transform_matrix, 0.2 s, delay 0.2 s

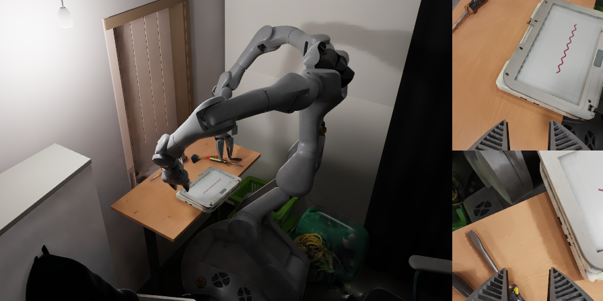R 425 -165 70, -10 15 -98, 57 82 7, 42. L 461 241 162, 9 -46 -88, -99 -17 -2, 42. Camera -235 1462 1308, 31 -77 -56, -93 -37 0
right matrix: -0.818 0.565 -0.104 0.425 0.548 0.822 0.155 -0.165 0.173 0.069 -0.982 0.070; gripper: 0.042
left matrix: 0.141 -0.986 0.093 0.461 -0.869 -0.168 -0.465 0.241 0.474 -0.015 -0.880 0.162; gripper: 0.042

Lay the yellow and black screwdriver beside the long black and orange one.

right matrix: -0.906 0.402 -0.133 0.431 0.384 0.913 0.141 -0.177 0.178 0.076 -0.981 0.068; gripper: 0.044
left matrix: 0.189 -0.974 0.122 0.467 -0.830 -0.225 -0.510 0.245 0.524 -0.005 -0.852 0.179; gripper: 0.044
